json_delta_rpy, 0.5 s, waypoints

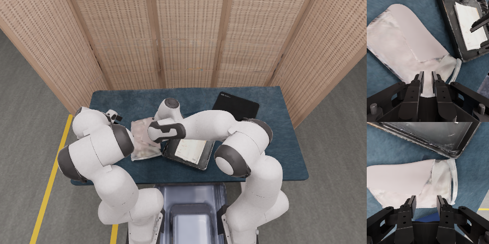R 418 223 162, -2 36 -93, -100 -6 0, 36. L 419 375 137, 6 -55 -84, -57 -71 42, 15. Camera -126 28 1239, 50 2 -86, 3 -100 -1

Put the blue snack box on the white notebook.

{"right": {"position": {"x": 9.5, "y": 105.6, "z": -34.4}, "rotation": {"roll": 6.5, "pitch": 0.8, "yaw": 0.5}, "grip": 0.24}, "left": {"position": {"x": -69.0, "y": 144.6, "z": 4.9}, "rotation": {"roll": 6.4, "pitch": -14.9, "yaw": -6.8}, "grip": 0.07}}
